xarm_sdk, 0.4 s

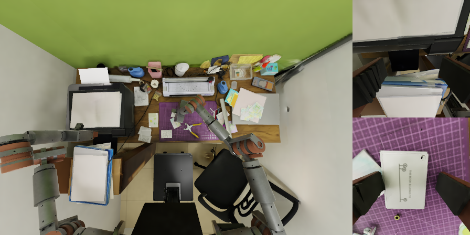R 579 -45 22, 5 22 -97, 97 -24 0, 72. L 433 430 272, 0 -1 -100, -3 -100 1, 72. Camera 462 -37 897, 9 0 -100, 0 -100 0
right.set_servo_cartesian([578.7, -45.0, 21.8, -179.9, -12.9, 76.3])
right.set_gripper_position(850)
left.set_servo_cartesian([433.3, 429.9, 272.2, 179.2, -0.2, -1.8])
left.set_gripper_position(850)

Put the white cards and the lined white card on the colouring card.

right.set_servo_cartesian([578.7, -44.9, 21.0, -179.8, -12.9, 76.2])
right.set_gripper_position(790)
left.set_servo_cartesian([433.4, 429.9, 272.2, 179.2, -0.2, -1.7])
